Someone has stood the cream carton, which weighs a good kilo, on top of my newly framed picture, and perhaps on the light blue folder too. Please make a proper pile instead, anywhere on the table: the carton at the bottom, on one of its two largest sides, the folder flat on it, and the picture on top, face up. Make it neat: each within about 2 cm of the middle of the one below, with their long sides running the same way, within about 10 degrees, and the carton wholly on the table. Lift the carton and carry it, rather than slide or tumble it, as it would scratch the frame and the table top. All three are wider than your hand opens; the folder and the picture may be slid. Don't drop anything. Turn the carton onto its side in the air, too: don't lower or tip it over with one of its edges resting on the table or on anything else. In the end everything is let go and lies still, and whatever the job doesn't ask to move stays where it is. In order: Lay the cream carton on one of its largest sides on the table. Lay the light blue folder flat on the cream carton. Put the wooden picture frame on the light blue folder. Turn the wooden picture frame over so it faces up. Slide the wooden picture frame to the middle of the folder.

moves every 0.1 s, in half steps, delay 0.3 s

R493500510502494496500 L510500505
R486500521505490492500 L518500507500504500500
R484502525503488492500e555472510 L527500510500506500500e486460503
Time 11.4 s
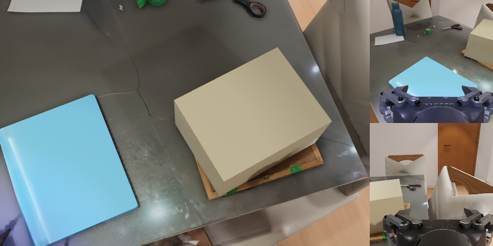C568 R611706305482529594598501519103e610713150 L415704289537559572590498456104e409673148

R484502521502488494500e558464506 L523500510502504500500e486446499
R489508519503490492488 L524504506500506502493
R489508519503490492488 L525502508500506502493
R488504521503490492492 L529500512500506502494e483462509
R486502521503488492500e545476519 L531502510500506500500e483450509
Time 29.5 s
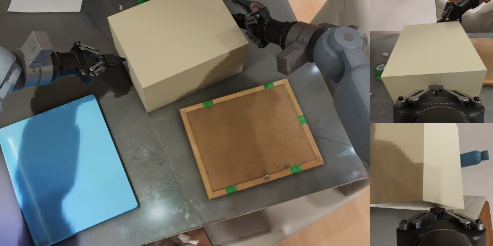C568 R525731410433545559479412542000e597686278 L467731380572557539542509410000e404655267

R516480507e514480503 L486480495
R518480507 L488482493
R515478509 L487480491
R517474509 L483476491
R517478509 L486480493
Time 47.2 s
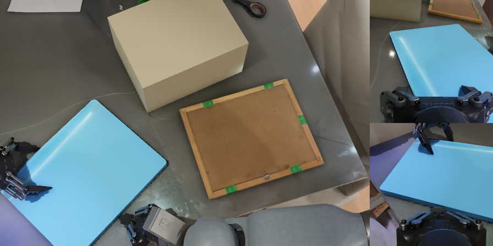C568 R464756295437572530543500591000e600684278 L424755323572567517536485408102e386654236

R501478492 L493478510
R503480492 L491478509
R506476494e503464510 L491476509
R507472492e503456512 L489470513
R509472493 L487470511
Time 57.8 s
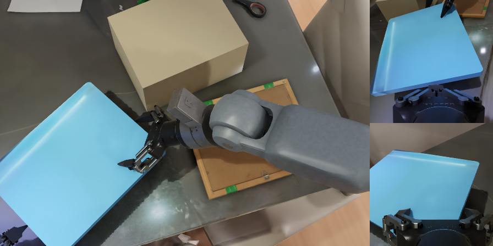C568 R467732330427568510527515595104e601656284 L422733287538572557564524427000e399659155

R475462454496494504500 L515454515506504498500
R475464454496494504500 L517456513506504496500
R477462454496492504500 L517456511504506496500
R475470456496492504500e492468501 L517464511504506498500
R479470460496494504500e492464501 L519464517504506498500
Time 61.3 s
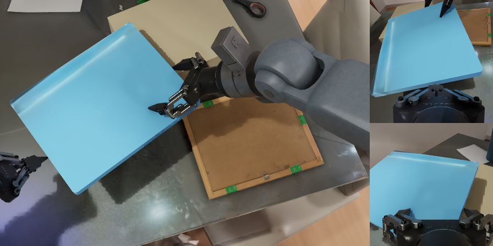C568 R486710352429567521541514590104e605631279 L436711316547572551552524418000e384656189

R481494481496494504500e488492503 L530484528504506498500
R483494485496494506500 L532484530502506496500
R481494485496492506500 L532484532502506496500
R481494487496494506500 L532484532504506496500
R479494486496494504500 L532484532504506496500
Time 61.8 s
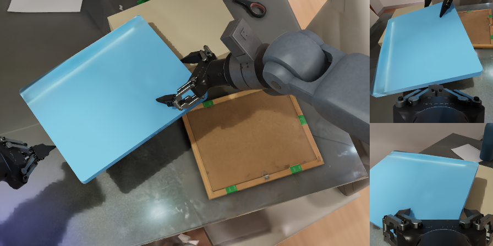C568 R490710356430568523543515589104e605631279 L439711322548572550550524417000e382655196

R479496484496494504500 L532484530504506496500
R476496478496492506500 L528484524504506498500
R476498478496492506500 L528484524504506498500
R479496482496494506500 L532482530504508496500
R481496485496494504500 L534482533502508496500
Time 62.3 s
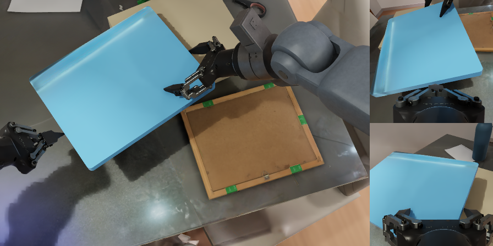C568 R494710361430567524545515588104e605631279 L442712328549572549549524416000e381655204

R481496485496494504500 L534482531502506496500
R479496484496494506500 L534484531504506496500
R479498484494492506500 L534484531504506496500
R479498486494492506500 L534484531504508496500
R473496482496494504500 L530484524504506496500
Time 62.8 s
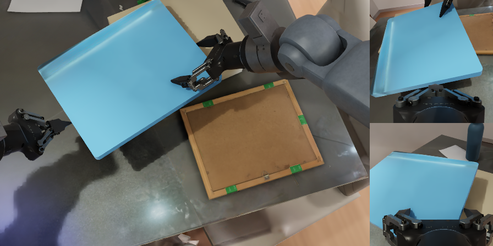C568 R498710366431567526547514587104e605632280 L445712334550572548547524415000e381654211

R471496480496494504500 L530486522502506496500
R475496484496494504500 L534484527502506496500
R477496488498494506500 L536484529502508496500
R475498488496492506500 L536484531502508498500
R477498488496492506500 L536484531504506496500
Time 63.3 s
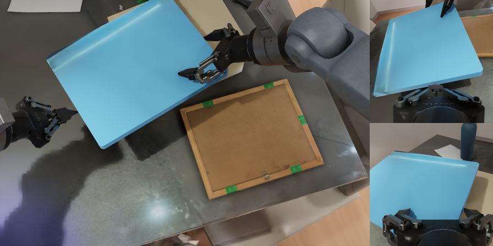C568 R502710371431567527549515586104e604633280 L448712340551572547545524414000e382653218

R475496488496494504500 L536484531504506496500
R473496486496494504500 L534484529502508496500
R469496482496492506500 L532482522502506496500
R469496482496492506500 L532482522504506496500
R471496486496492506500 L534484527504506496500
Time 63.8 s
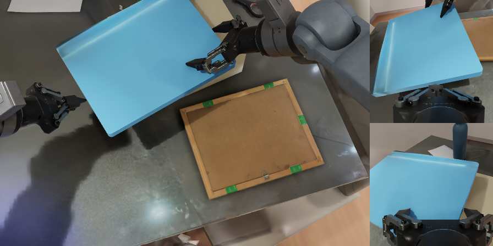C568 R506711376432567529551515585104e604634281 L452712347552572545543524413000e383652226

R473496488498494506500 L536484531504508496500
R473498488496494506500 L538484531504508496500
R473498490496494506500 L538482531502506496500
R473496490496494504500 L538482529502506496500
R471496490496492504500 L538482529502508496500
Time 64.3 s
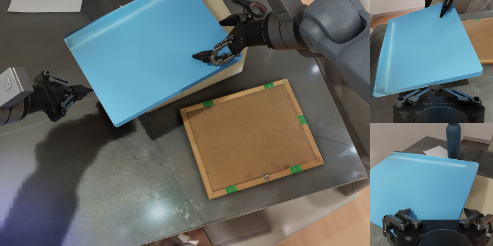C568 R509711380432567530552515584104e603635281 L455712352553572544541524412000e385652233

R467496484498492506500 L534482523504506496500
R467498484498492506500 L534480523504506496500
R469498488496494506500 L538482525502508496500
R473496492496494506500 L542480529504508496500
R471498490496494506500 L540482531504506496500
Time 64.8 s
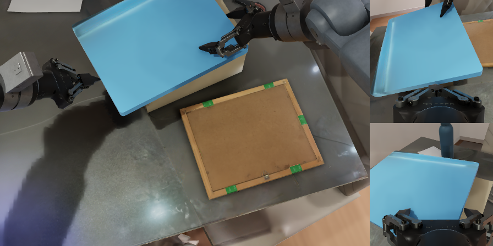C568 R513711385433567532554515583104e601637282 L458712358554572543539524411000e387651240

R471498492496492506500 L540482529502506494500
R469496492496492506500 L540482529502508494500
R469496492498494506500 L540480529504508496500
R463496483498492506500 L535480521504506496500
R461502483496492506500 L535484519504506496500
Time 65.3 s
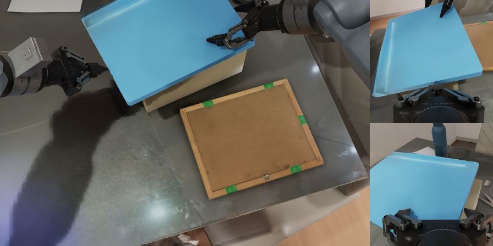C568 R517711390434567533556515581104e599639283 L461712364555572542537524410000e391651247

R463506487496492506500 L536488523502506496500
R469506492496494506500 L542490527502508496500
R469506492496494506500 L542490527504508494500
R463504487496492506500 L539488521504506494500
R455512481498492506500 L533496512502504496500
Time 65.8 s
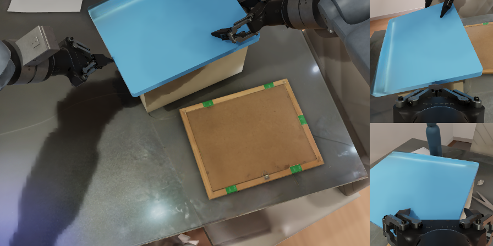C568 R520712394434567534558515580104e597641284 L464713370556572541535524410000e394651253

R454520477498492506500 L531502508502506496500
R454528475496490506500 L532510506504506494500
R454522475496490506500 L534502506504506494500
R452516474498490506500 L532498502502504496500
R452512474498492506500 L532496504502504496500
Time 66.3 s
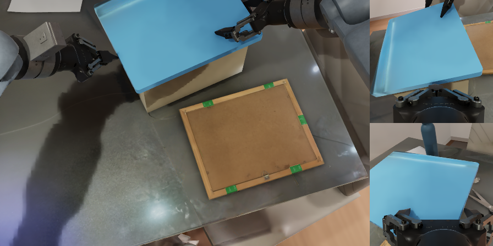C568 R522716397435567535559515580104e595644285 L465717373556572540534524409000e396652257

R458516475496492504500 L530502502502504496500
R461516479498494504500 L526502502502504496500
R471508484498494504500e500514500 L518498501
R483502489498496502500 L512496501500502498500
R490500493498500502500 L506498500
